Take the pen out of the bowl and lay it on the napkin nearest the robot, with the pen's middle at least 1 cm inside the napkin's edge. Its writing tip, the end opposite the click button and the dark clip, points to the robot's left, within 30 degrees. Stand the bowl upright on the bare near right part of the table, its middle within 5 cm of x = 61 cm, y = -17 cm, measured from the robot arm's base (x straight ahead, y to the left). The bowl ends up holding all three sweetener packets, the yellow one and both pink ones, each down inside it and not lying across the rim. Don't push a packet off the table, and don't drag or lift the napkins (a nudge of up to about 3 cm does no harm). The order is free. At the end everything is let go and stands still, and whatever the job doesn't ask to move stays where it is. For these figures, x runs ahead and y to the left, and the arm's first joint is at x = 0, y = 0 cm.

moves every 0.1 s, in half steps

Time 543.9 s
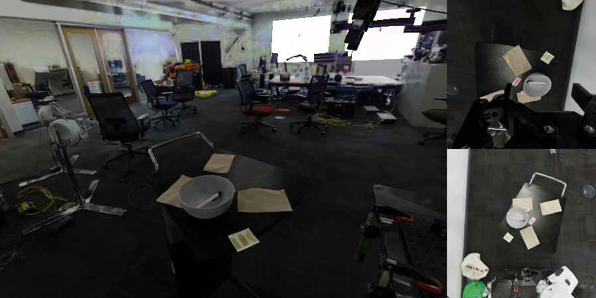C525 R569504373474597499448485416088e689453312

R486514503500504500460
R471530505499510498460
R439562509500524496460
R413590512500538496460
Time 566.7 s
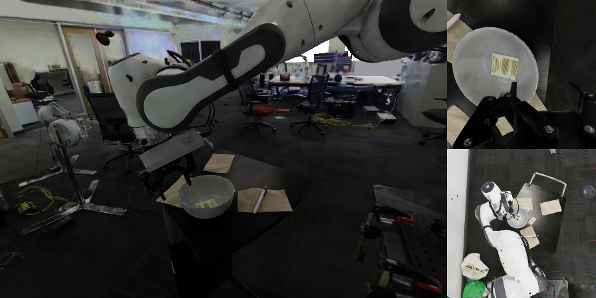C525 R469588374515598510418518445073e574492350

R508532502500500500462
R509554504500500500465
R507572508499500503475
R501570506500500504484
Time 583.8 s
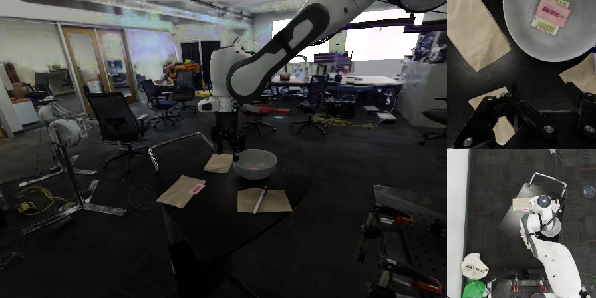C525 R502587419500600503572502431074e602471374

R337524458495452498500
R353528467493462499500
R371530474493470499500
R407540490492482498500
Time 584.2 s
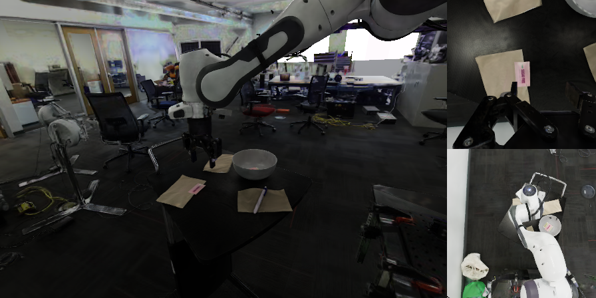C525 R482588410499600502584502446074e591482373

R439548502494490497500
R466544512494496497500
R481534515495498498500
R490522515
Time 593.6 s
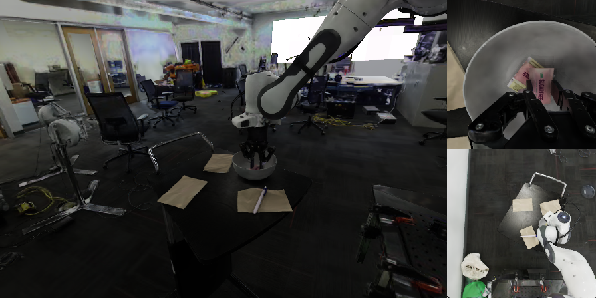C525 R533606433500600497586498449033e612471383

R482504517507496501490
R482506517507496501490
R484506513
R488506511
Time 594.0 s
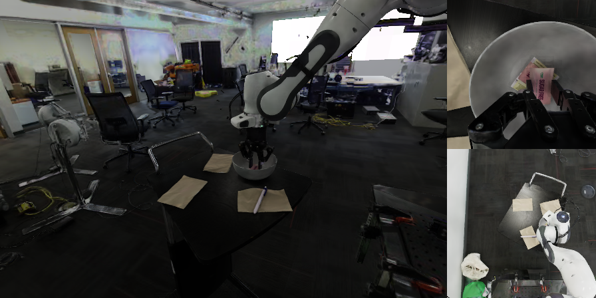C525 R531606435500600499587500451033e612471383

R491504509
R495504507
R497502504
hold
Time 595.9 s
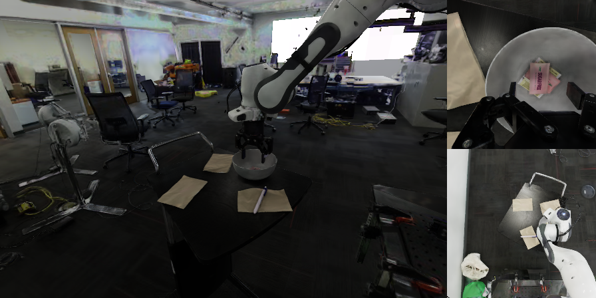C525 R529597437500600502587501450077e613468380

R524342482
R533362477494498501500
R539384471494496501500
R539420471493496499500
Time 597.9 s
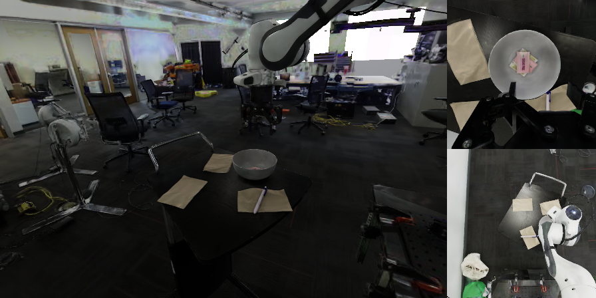C525 R535571433500600499587499451077e622455369

hold
hold
hold
hold
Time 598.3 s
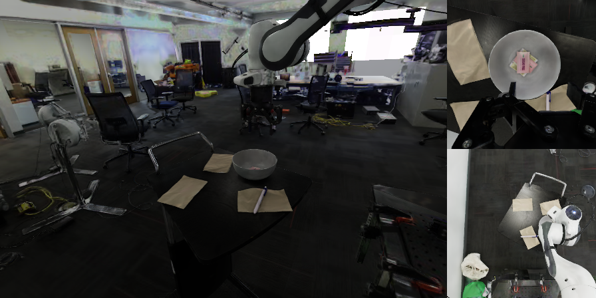C525 R535571433500600499587499451077e622455369

hold
hold
hold
hold
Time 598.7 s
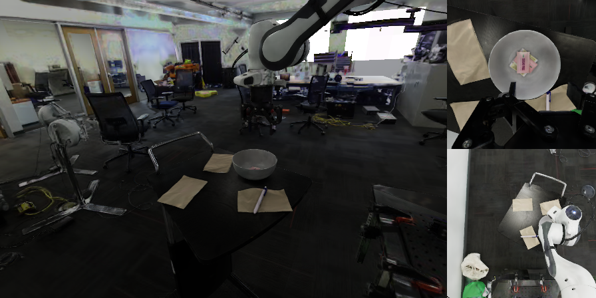C525 R535571433500600499587499451077e622455369

done
